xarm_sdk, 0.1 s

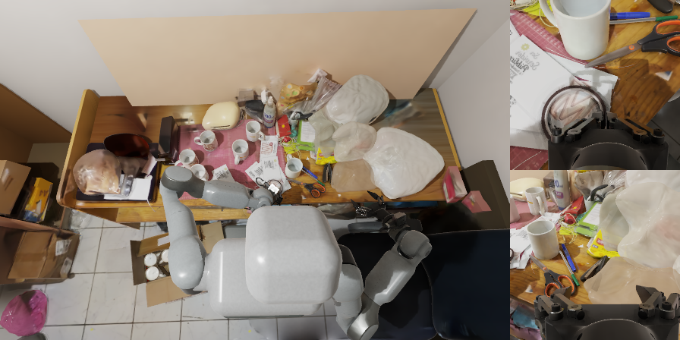R 300 -448 176, 74 32 -59, 41 -91 2, 89. L 364 -98 24, 37 -36 -86, -70 -72 0, 7. Camera 14 16 1320, 35 1 -94, -2 -100 -2
right.set_servo_cartesian([300.4, -448.1, 175.6, 178.5, -54.2, 25.5])
right.set_gripper_position(850)
left.set_servo_cartesian([364.4, -98.4, 23.6, -179.9, -30.7, -44.3])
left.set_gripper_position(62)

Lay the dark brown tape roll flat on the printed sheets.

left.set_servo_cartesian([365.1, -104.1, 21.6, -179.9, -30.8, -43.9])
left.set_gripper_position(0)
